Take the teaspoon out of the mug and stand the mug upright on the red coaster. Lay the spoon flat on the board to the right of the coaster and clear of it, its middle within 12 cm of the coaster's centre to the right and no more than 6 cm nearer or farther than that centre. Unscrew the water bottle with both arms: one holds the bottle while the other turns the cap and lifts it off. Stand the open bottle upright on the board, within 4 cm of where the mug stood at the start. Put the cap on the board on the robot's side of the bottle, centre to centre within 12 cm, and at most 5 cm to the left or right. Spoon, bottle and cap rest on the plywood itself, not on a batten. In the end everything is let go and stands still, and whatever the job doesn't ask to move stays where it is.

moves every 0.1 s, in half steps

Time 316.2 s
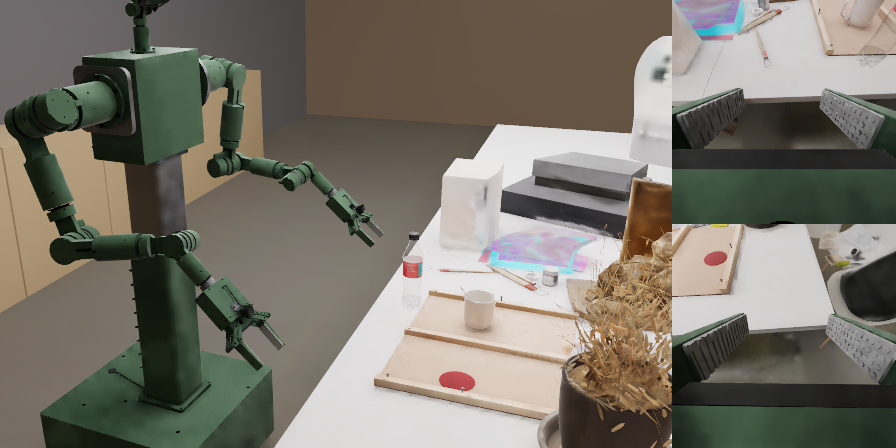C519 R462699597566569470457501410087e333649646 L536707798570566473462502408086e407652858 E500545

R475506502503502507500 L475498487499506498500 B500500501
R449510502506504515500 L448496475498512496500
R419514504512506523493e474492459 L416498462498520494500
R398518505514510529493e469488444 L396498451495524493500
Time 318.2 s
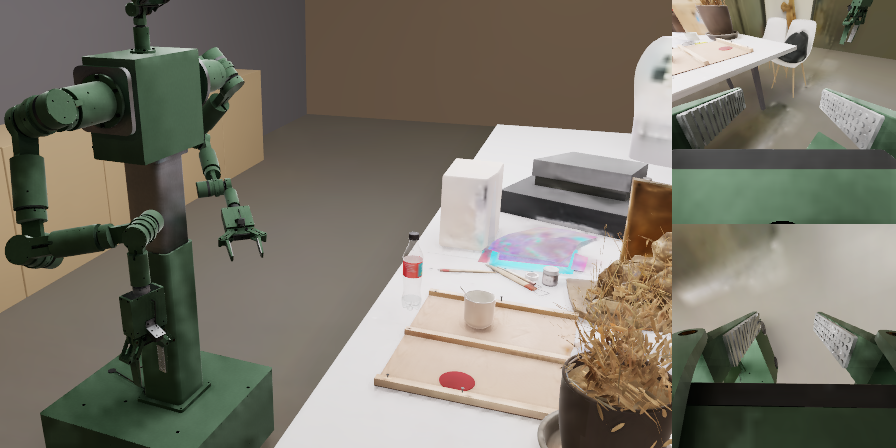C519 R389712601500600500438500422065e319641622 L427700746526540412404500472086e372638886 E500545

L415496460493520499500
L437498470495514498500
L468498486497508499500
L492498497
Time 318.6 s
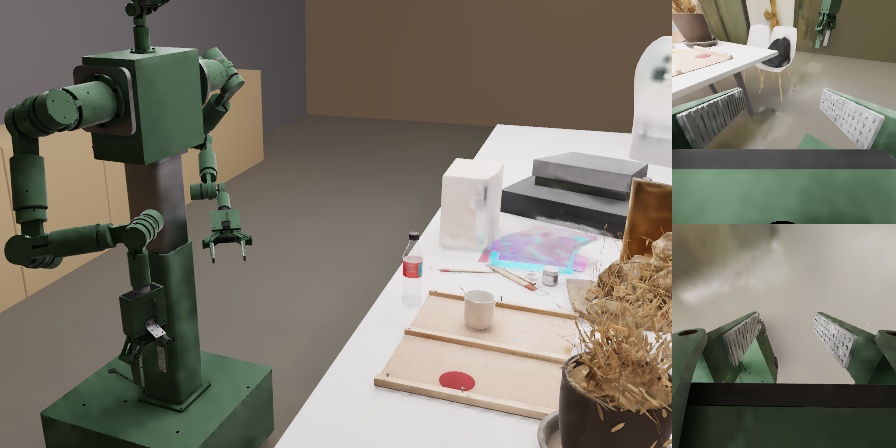C519 R389712601500600500438500422065e319640622 L416700741518537409402500480086e374639886 E500545

hold
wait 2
B505500502
B510501504
B515502505
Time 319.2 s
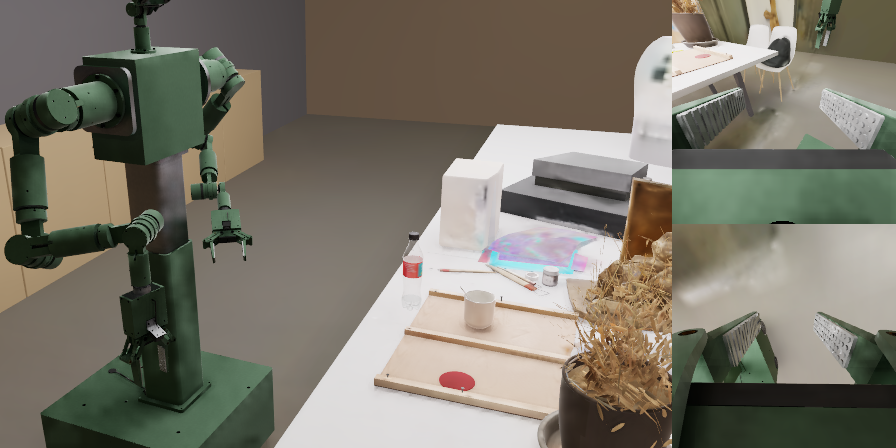C519 R390712601500600500438500422065e320640621 L417700741518537409402500480086e375639886 E500545

B518502505
B519503506
B519503506
B519503506
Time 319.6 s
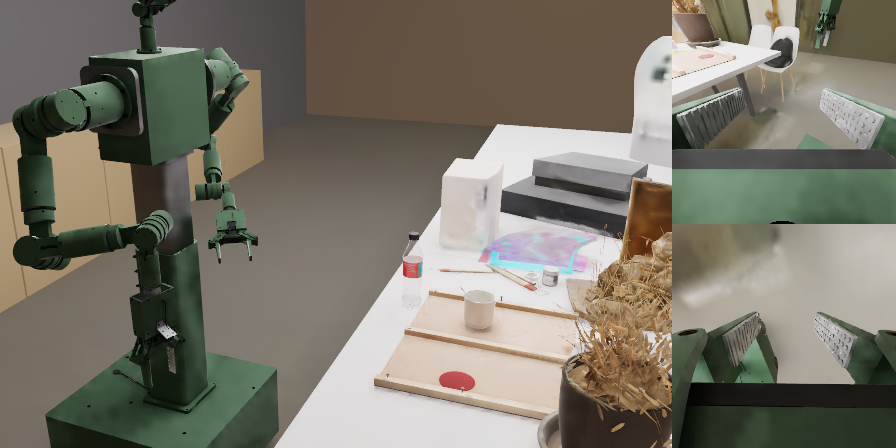C519 R395712600500600500439500421065e325640620 L421700740519537409402500480086e378639885 E500545

B519503507
B519503507
B519503507
B519503507
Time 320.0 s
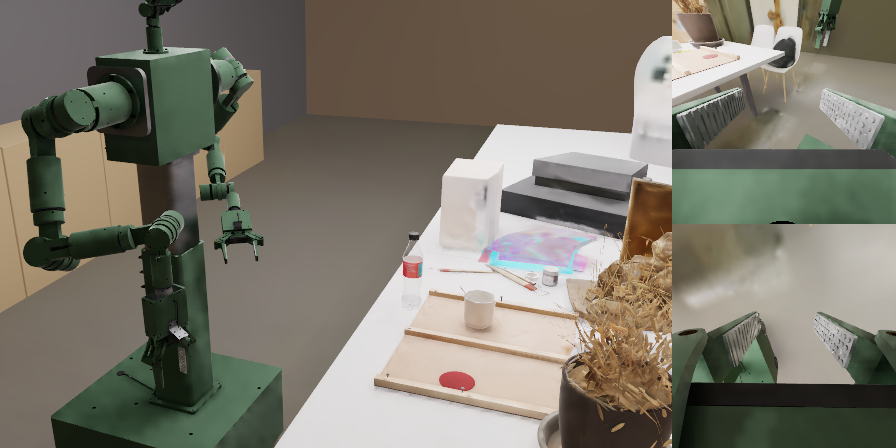C519 R403712599500600500440500420065e332640618 L426700739520537409402500478086e382639884 E500545

B519503506
B519503506
B519503506
B519503506
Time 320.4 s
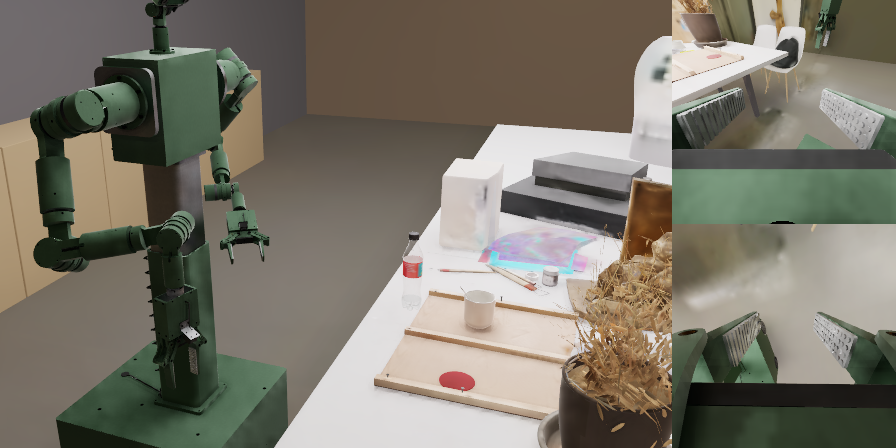C519 R409712599500600500441500420065e338640616 L431700739521537410403500477086e385639883 E500545

B519503507
B519503507
B519503507
B519503506
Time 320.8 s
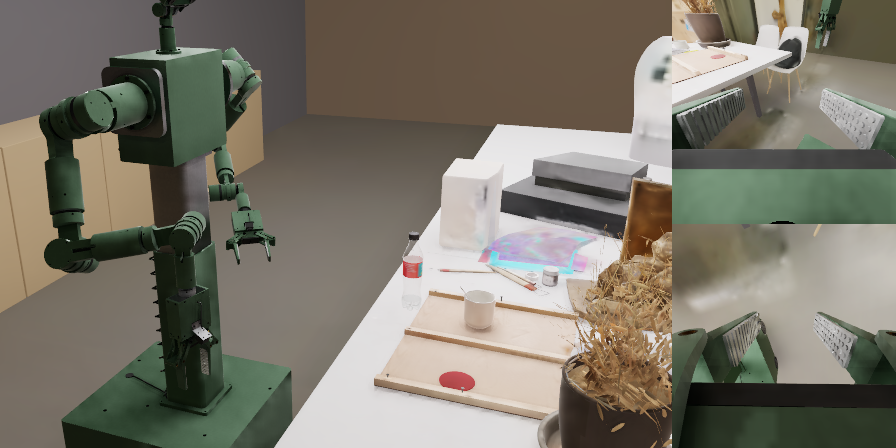C519 R416712598500600500442500419065e344640615 L436700738522537410403500476086e388639882 E500545

B519503506
B519503506
B519503507
B519503507
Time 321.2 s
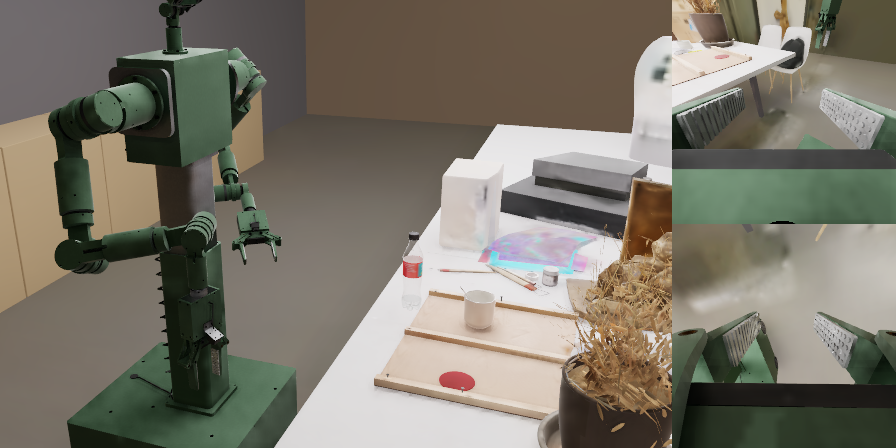C519 R423712597500600500443500418065e351640613 L441700738523537410403500475086e392639881 E500545

B519503507
B519503507
B519503506
B519503506
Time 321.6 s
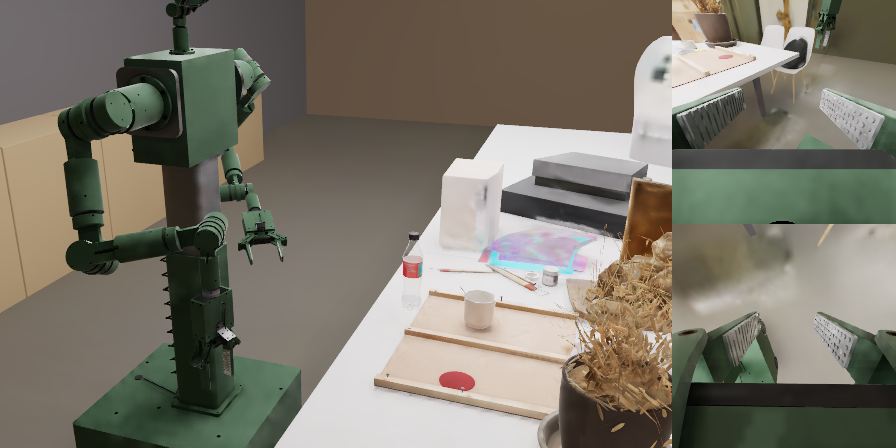C519 R429712597500600500444500417065e357640612 L446700738524537410403500474086e395639880 E500545

B519503506
B519503507
B519503507
B519503507
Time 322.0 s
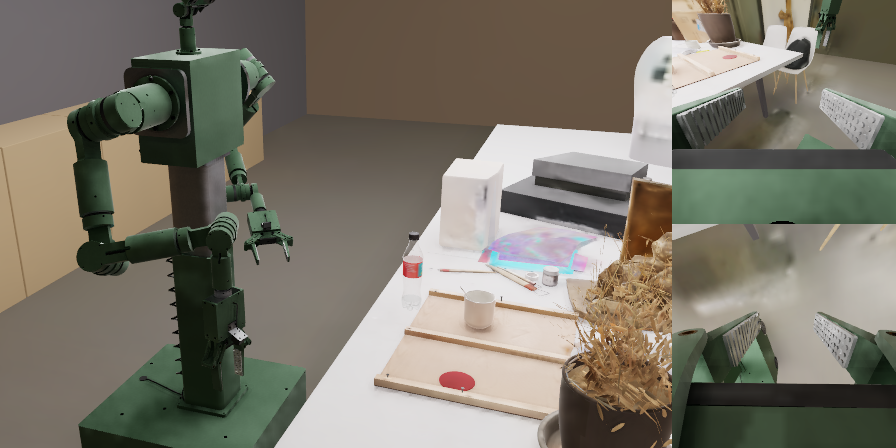C519 R436712597500600500445500417065e364640611 L451700738525537411404500473086e398639879 E500545

B520502507
B520502507
B520503506
B519503506
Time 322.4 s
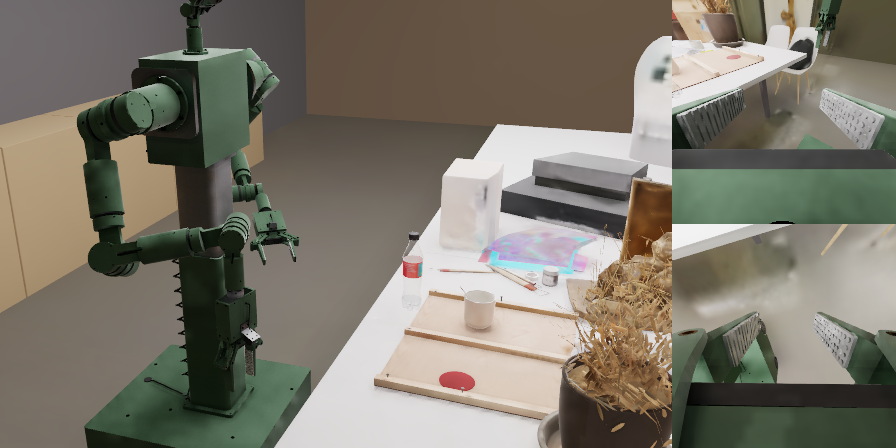C519 R442712596500600500445500416065e370640609 L455700737526537411404500472086e401639878 E500545

B519503506
B519503507
B519503507
B519503507
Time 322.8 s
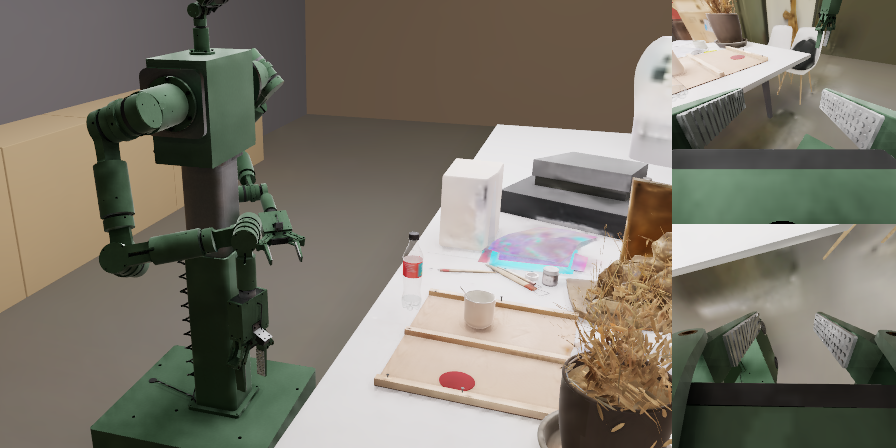C519 R449712596500600500446500416065e376640608 L460700737527537411404500471086e404639878 E500545

B519503507
B519503506
B519503506
B519503507
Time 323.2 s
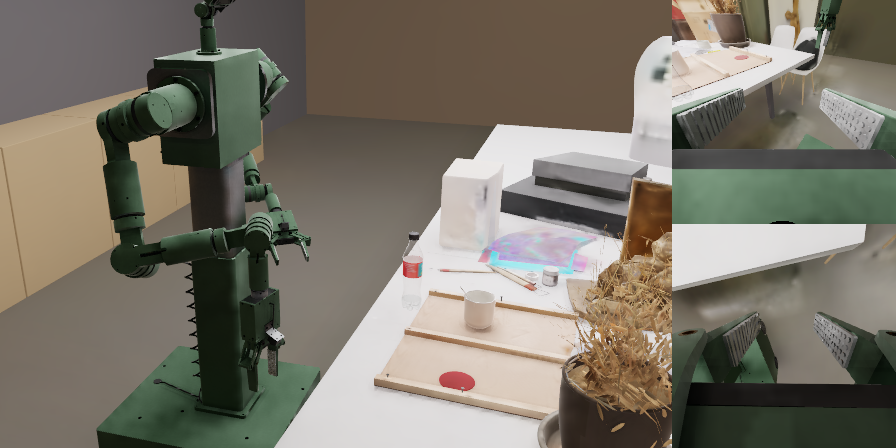C519 R456712596500600500447500415065e383640607 L466700737528537412405500469086e408639877 E500545

B519503506
B519503506
B519503507
B519503507
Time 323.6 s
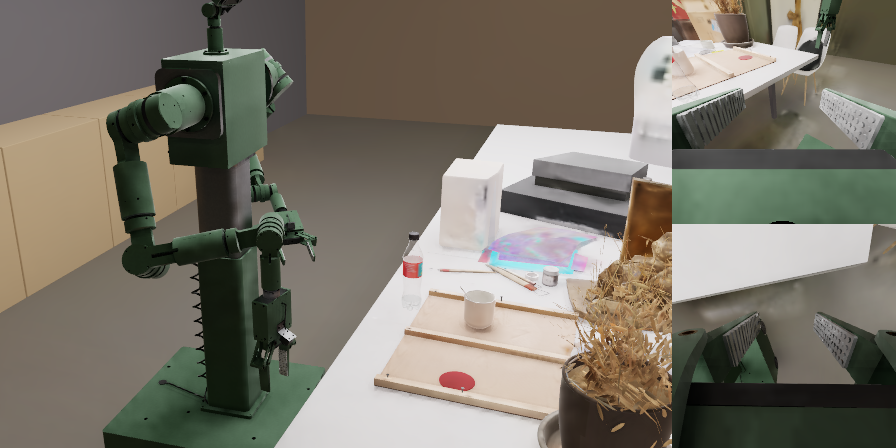C519 R463712596500600500448500414065e390640606 L471700737529537412405500468086e411639876 E500545

B519503507
B520503507
B520503506
B520503506
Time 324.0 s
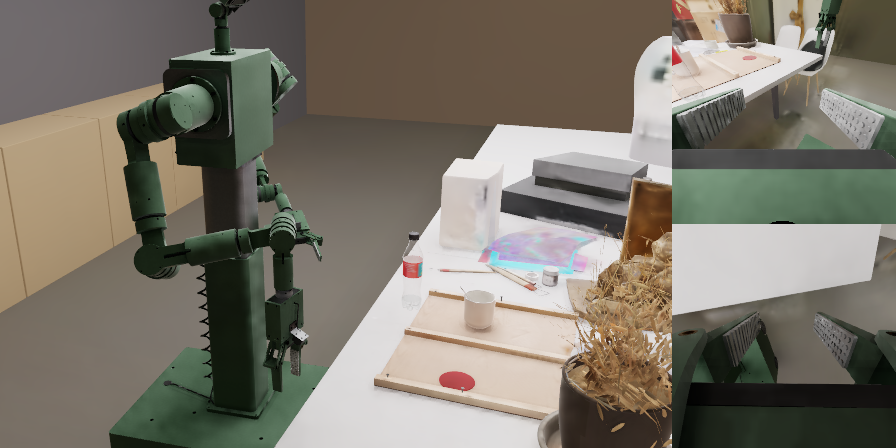C519 R469712596500600500450500414065e396640606 L476700737531537412406500467086e415639876 E500545

B519503507
B519503507
B519503507
B519502507
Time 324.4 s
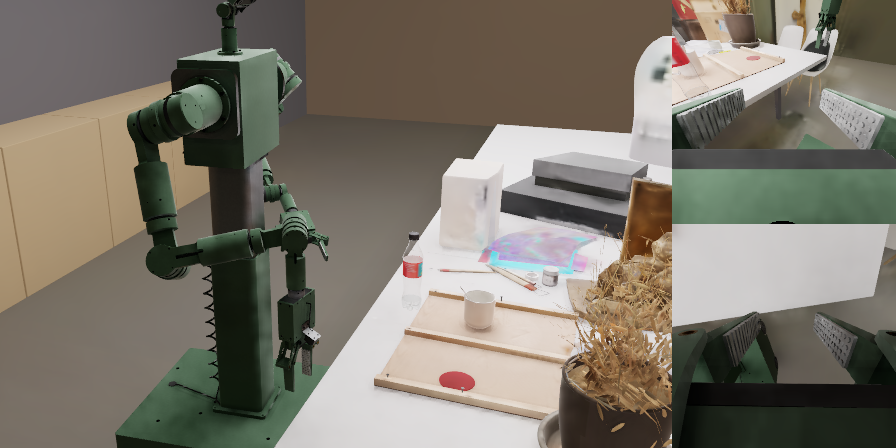C519 R476712596500600500451500413065e403640605 L481700738532537413406500466086e418639875 E500545

B519502506
B519503506
B519503506
B519503506
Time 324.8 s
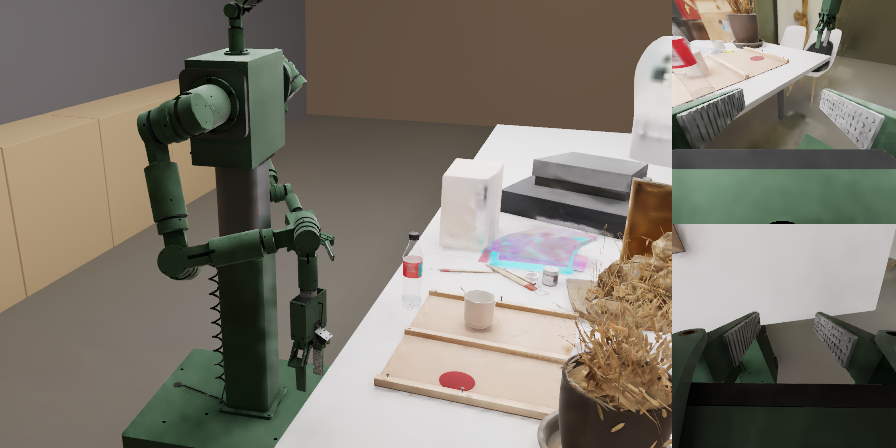C519 R483712596500600500452500413065e409640604 L486700738533537413406500465086e422639875 E500545

B519503507
B519503507
B519503507
B519503506
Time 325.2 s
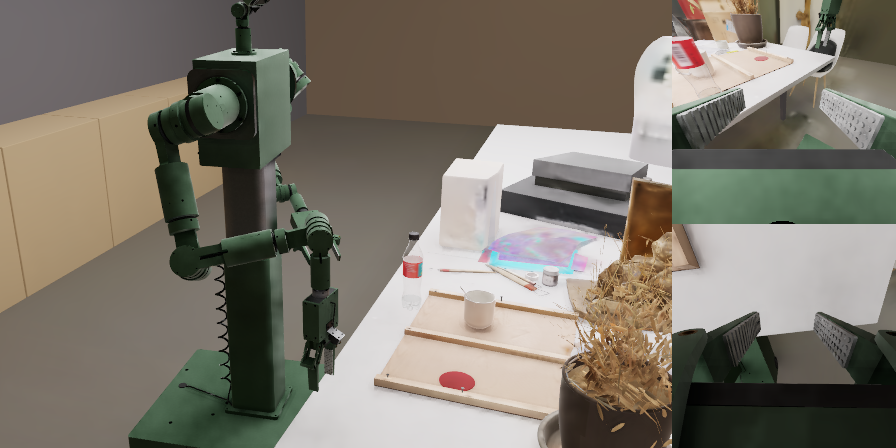C519 R488712596500600500453500412065e415640603 L490700738533537414407500464086e424639874 E500545

B520503506
B520503507
B520503507
B519503506
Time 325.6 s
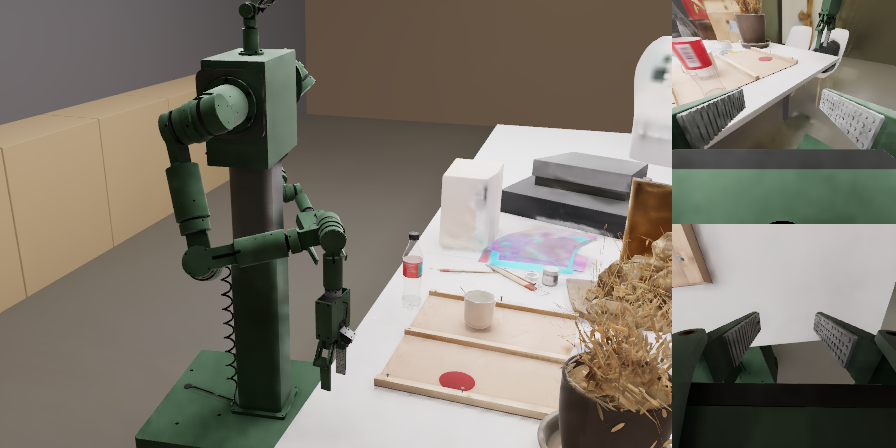C519 R495712596500600500454500411065e422640603 L495700738534537414407500463086e428639874 E500545

B519503507
B519503507
B519503507
B519503506
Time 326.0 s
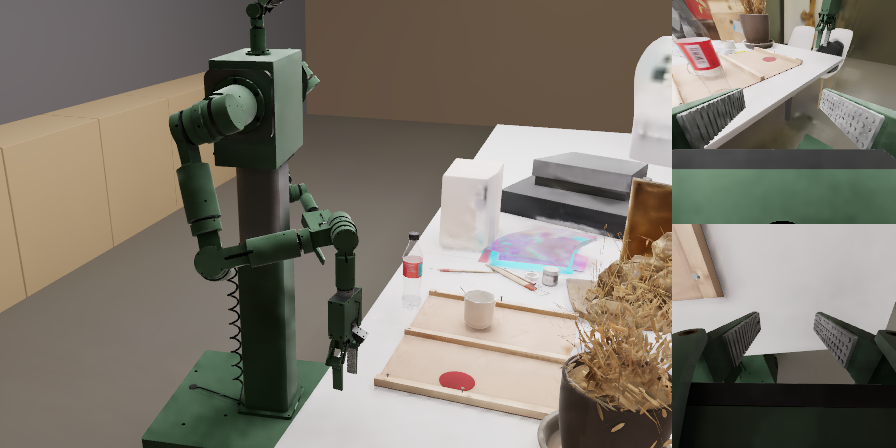C519 R503712597500600500455500411065e429640602 L501700739536537414408500461086e432639873 E500545

B519502506
B519502506
B519502507
B519503507
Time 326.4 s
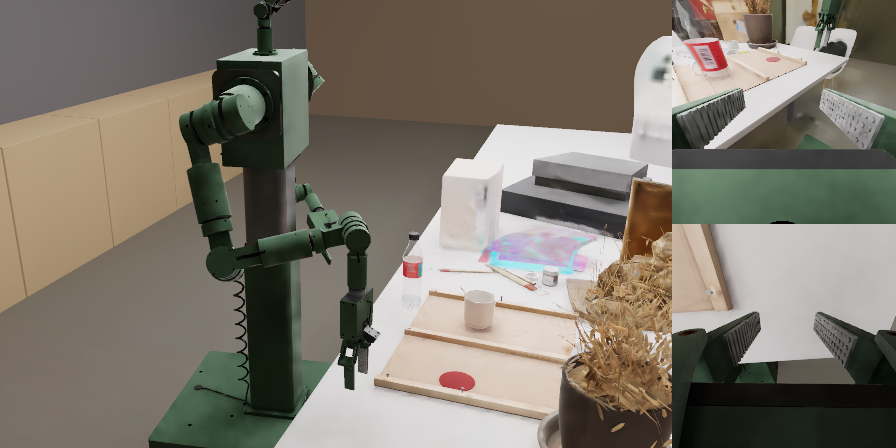C519 R509712597500600500456500410065e436640602 L506700739537537415408500460086e435639873 E500545

B519503507
B520503506
B520503506
B520503507
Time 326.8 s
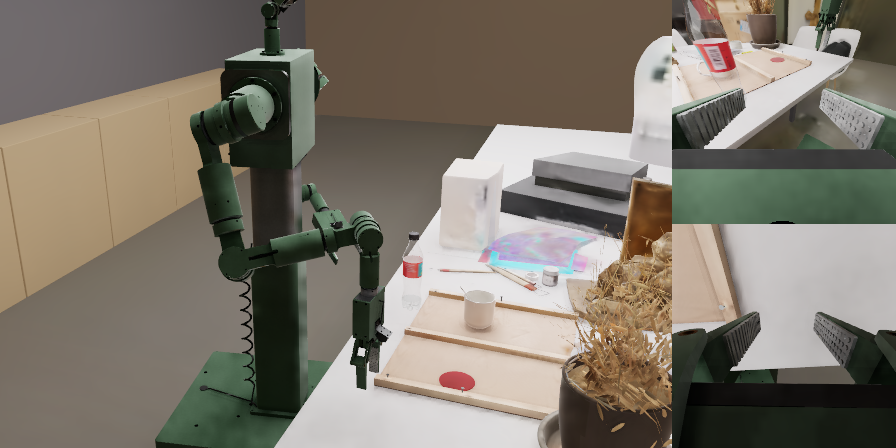C519 R515712598500600500457500410065e442640602 L510700740537537415409500459086e438639873 E500545

B519503507
B519503507
B519503507
B519503506
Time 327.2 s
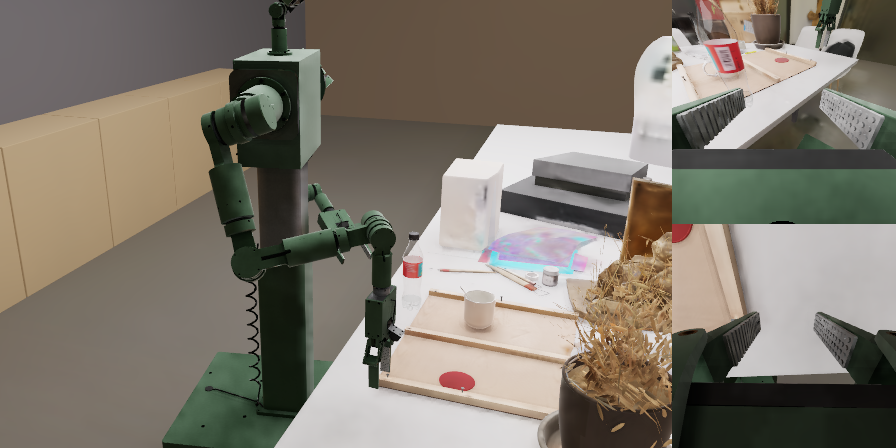C519 R523712599500600500458500409065e449640602 L516700740539537416409500458086e442639872 E500545

B519503506
B519503506
B519503506
B519503507
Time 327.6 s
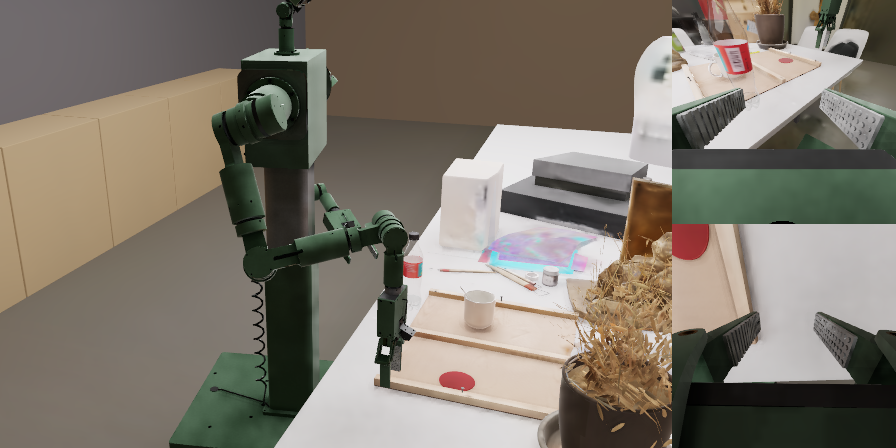C519 R528712599500600500459500409065e455640602 L520700741539537416410500457086e445639872 E500545

B520503507
B520503507
B520502507
B519502506
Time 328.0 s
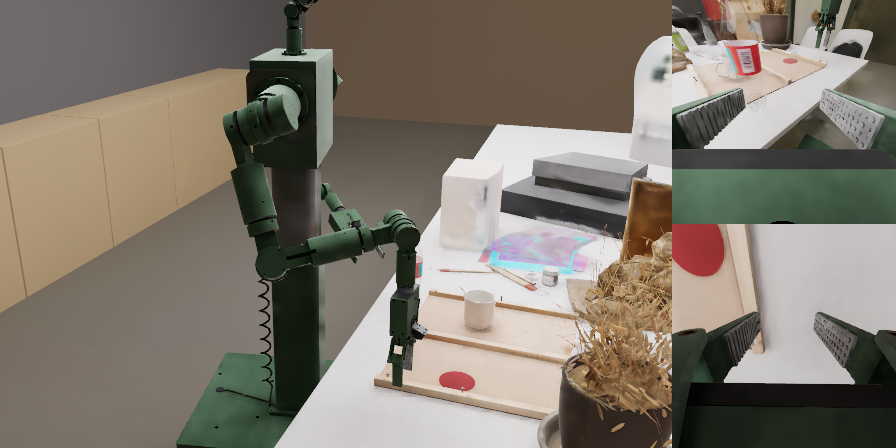C519 R536712600500600500460500408065e462640601 L526700742541537417410500456086e449639872 E500545

B519502506
B519503506
B519503507
B519503507
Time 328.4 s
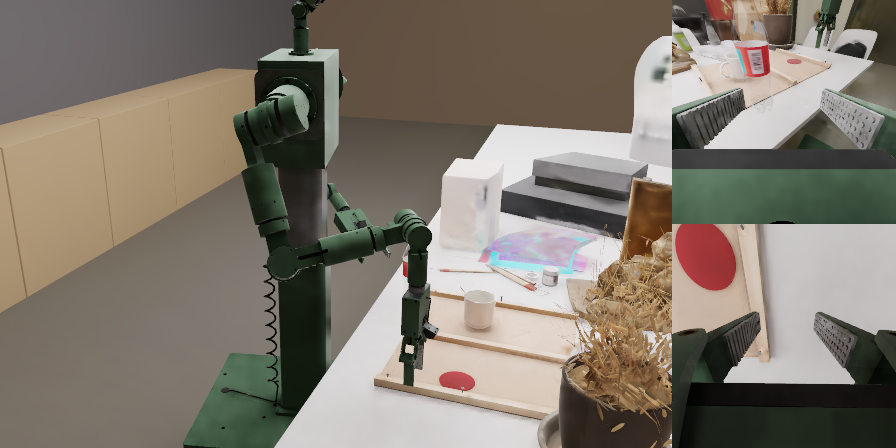C519 R542712601500600500461500408065e469640601 L531700743542537417411500455086e452639872 E500545

B519503507
B519503507
B519503506
B520503506
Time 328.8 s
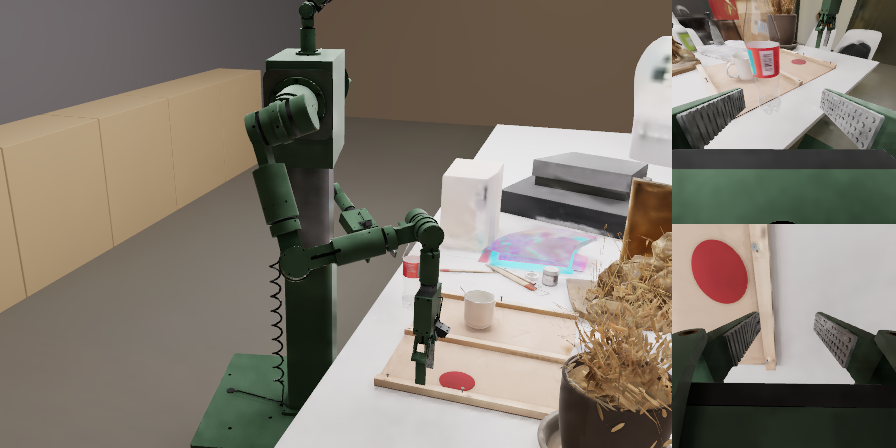C519 R549712602500600500462500407065e475640602 L536700743543537418411500454086e455639872 E500545

B515502505
B510501503
hold
hold
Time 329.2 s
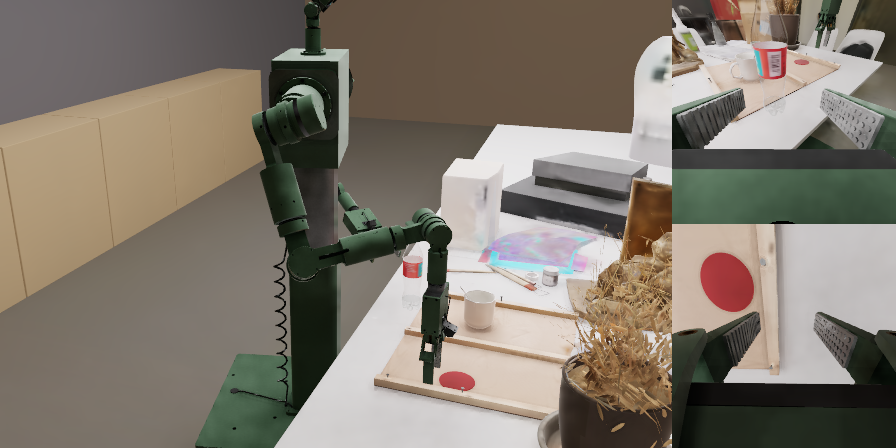C519 R553712603500600500463500407065e479640602 L538700744543537418411500453086e457639872 E500545

hold
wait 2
R513520505
R525538509
R523548511
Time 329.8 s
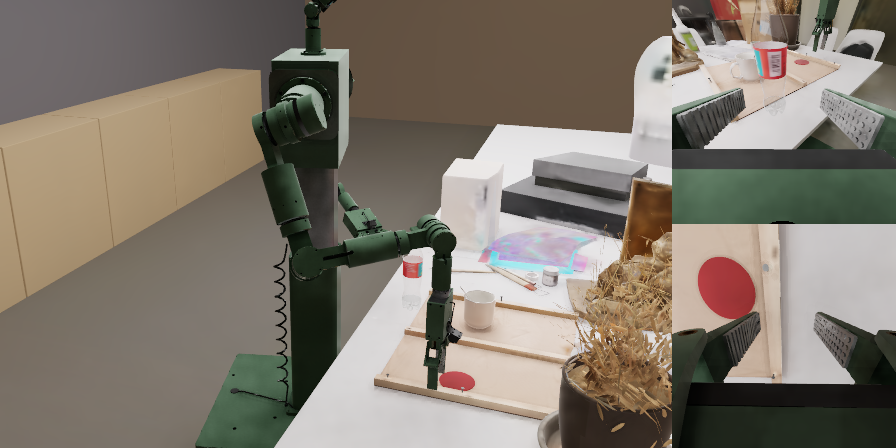C519 R556717603500600500463500407065e481641603 L538700744543537418412500453086e458639872 E500545

R519554508
R509554505
R500550502e502496496
R496532500e501492488
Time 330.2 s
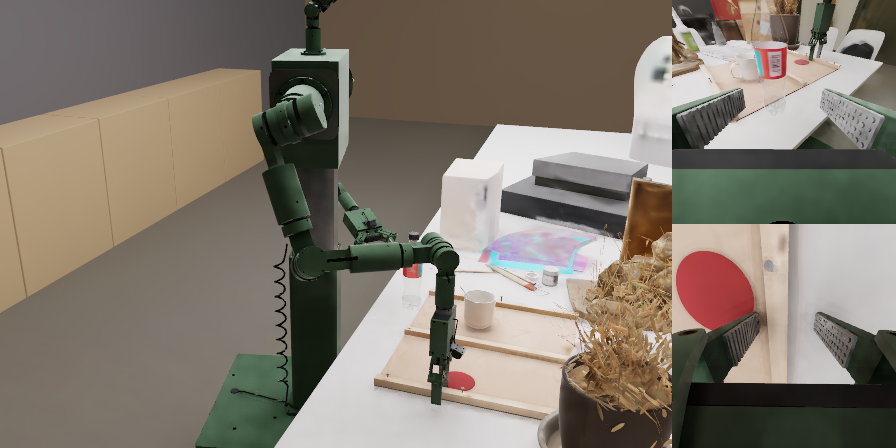C519 R558728605500600500463500407065e483641604 L539700744543537418412500453086e457639872 E500545

R498516496
R500506500
hold
hold
hold
hold
R500502500
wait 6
R500498500
R506498497
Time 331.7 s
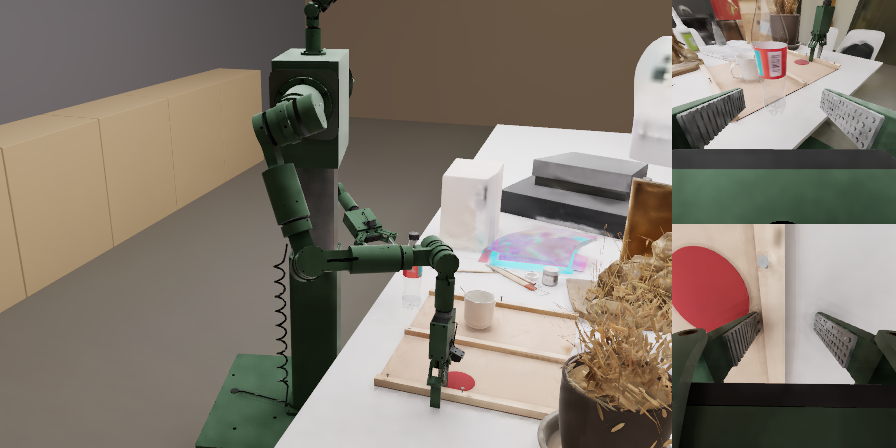C519 R558729604500600500463500407065e483641603 L539700744543537418412500453086e457639872 E500545

R514498496
R516498496
R515500494e516488486
R515500494e518486484
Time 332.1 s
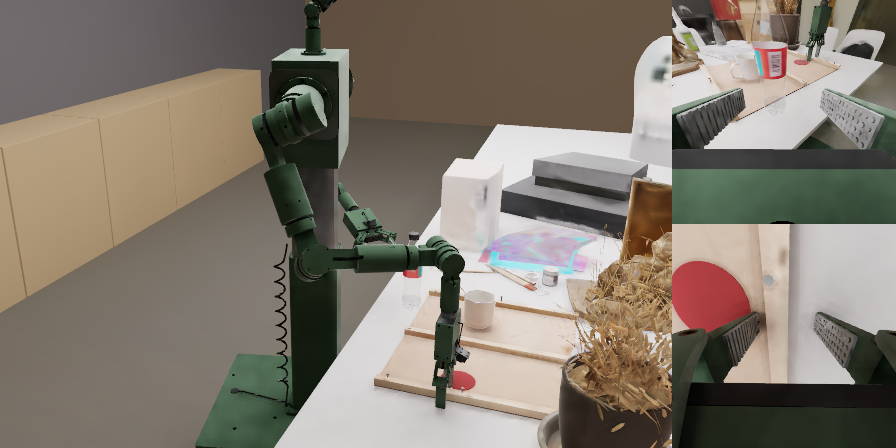C519 R561729604500600500463500407065e486639603 L539700744543537418412500453086e457639872 E500545

R515498490
R514498496
R510500503
R507500507
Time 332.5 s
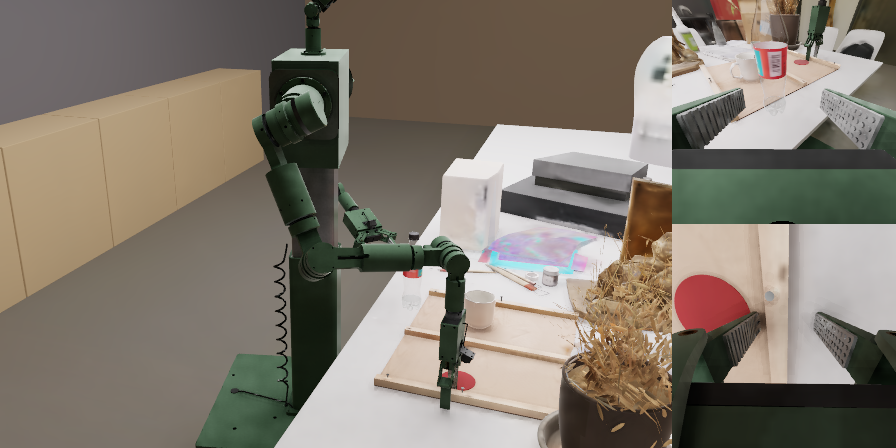C519 R564729603500600500463500407065e488638602 L539700744543537418412500453086e457639872 E500545

R505500507
R503500506
Re503494492
Re503494490
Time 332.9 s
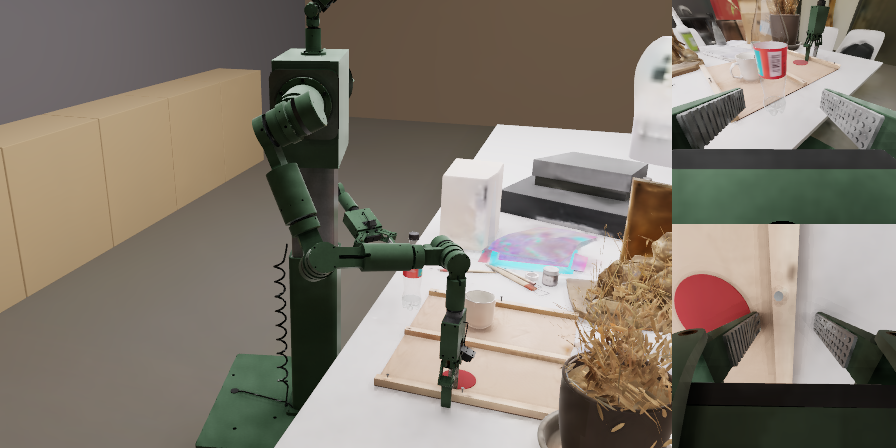C519 R564729605500600500463500407065e489638602 L539700744543537418412500453086e457639872 E500545

R500498496
hold
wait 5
R500472498
R500446498
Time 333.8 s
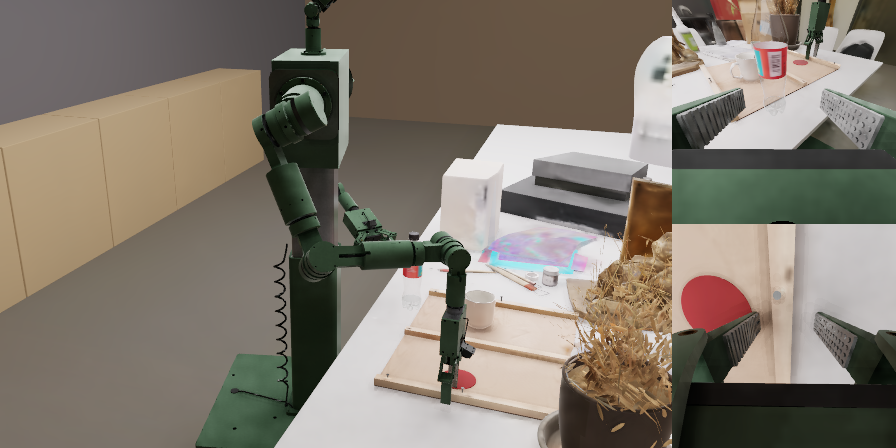C519 R564725604499600500463500407065e489637601 L539700744543537418412500453086e457639872 E500545

R508424519500498500500
R513410541500496500500
R522420570500494498500
R529434591500492498500
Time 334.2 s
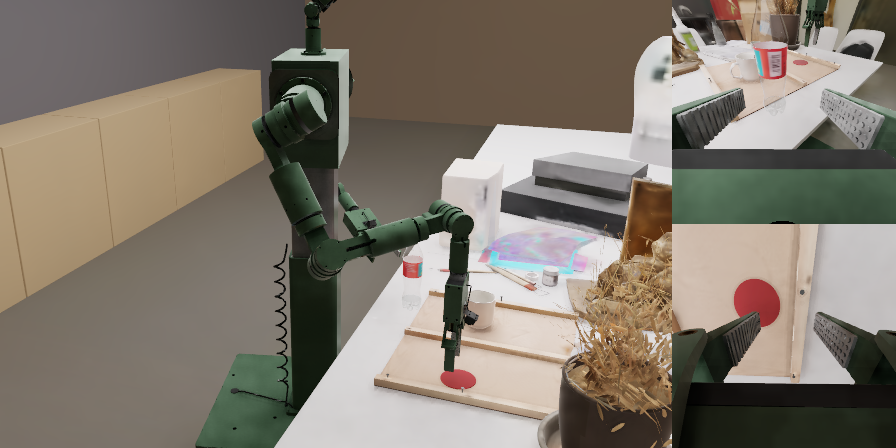C519 R566710612499600500465499406065e493636601 L539700744543537418412500453086e458639872 E500545

R530440601500490498500
R530440603500490498500
R531446605500490498500
R533452607500490498500
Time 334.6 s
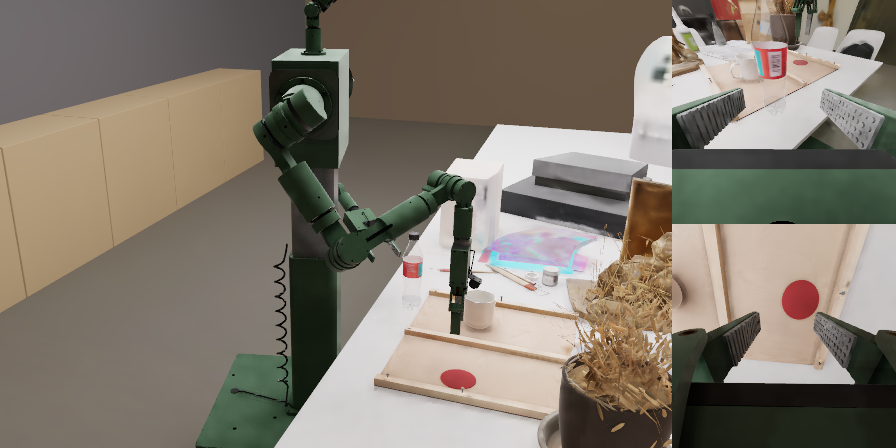C519 R573696637500600499472499404065e507636613 L539700744543537418412500453086e458639872 E500545

R533460611500490498500
R531468613502490498500
R532478615502490498494
R532484615500490498494
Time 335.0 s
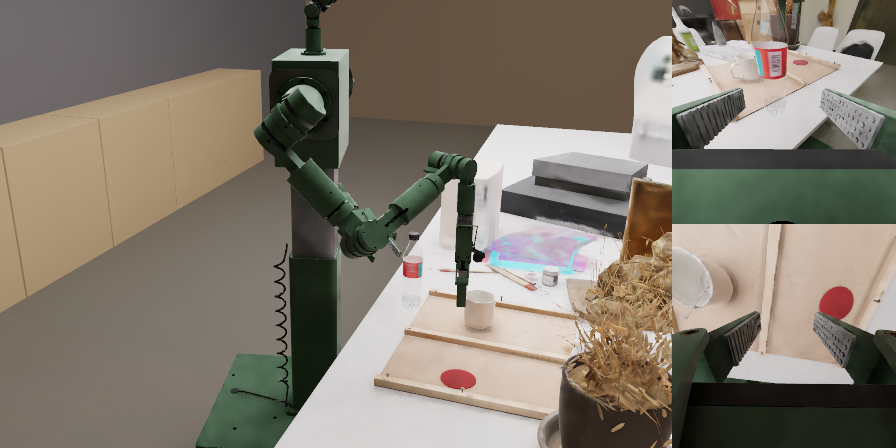C519 R579690661502600499479500402061e518634627 L539700744543537418412500453086e458639872 E500545

R532490617500488500492
R532496617500488500500e539478590
R530498615500490498500e531476591
R528498616500490498500
